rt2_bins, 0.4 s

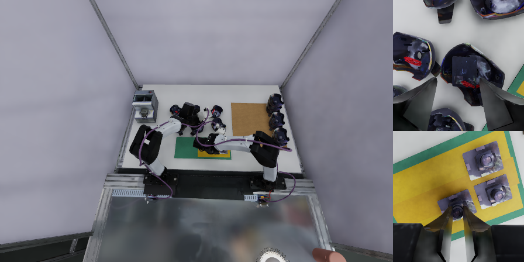R 194 -9 42, 54 -23 -81, -37 -93 2, 15. L 357 105 82, 49 -52 -70, -86 -41 -30, 59. Camera -182 57 966, 47 5 -88, 4 -100 -3

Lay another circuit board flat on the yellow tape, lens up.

0 127 128 128 128 128 128 152 129 125 125 147 152 133 101
